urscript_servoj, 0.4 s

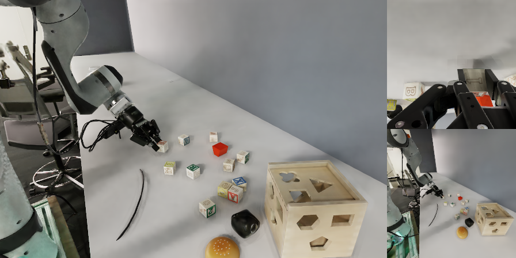R joints 3 13 31 -137 -66 119 145, 458 130 27, 35 -62 -70, 87 49 0, 30. Camera 113 -591 471, 52 73 -44, 80 -60 -6
servoj([0.0523, 0.2188, 0.5450, -2.3997, -1.1534, 2.0813, 2.5386])
rq_move(168)

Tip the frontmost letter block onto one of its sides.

servoj([0.0596, 0.2421, 0.5458, -2.3946, -1.1568, 2.0879, 2.5542])
rq_move(255)
